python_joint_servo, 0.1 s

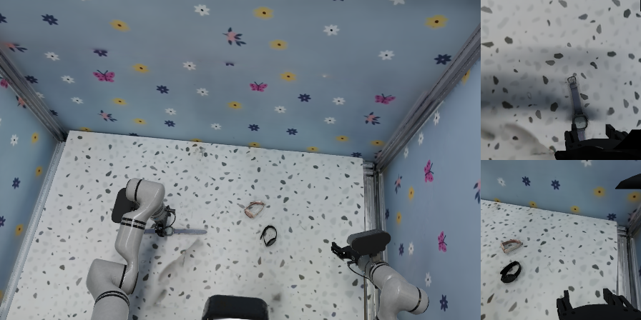R joints 3 124 -52 -116 -145 -99 143, 336 -316 139, 54 17 -82, 27 -96 -1, 62. L joints -46 -112 76 60 160 97 -273, 389 238 60, 5 -1 -100, 99 -10 5, 53. Camera 39 3 1305, 43 1 -90, 5 -100 2
right.servo_j([0.047, 2.156, -0.909, -2.032, -2.526, -1.735, 2.499])
right.gripper.move(0.062)
left.servo_j([-0.804, -1.960, 1.331, 1.046, 2.785, 1.694, -4.772])
left.gripper.move(0.053)

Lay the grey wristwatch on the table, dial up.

left.servo_j([-0.832, -1.965, 1.318, 1.001, 2.792, 1.699, -4.830])
